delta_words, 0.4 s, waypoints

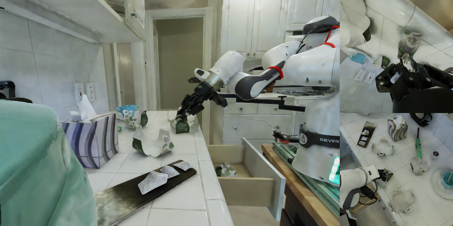R 48 164 702, -69 72 -5, 31 23 -92, 35. Camera 450, -1 21 98, 100 2 0

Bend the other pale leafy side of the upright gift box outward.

R near 1 tipaway 0 open 1
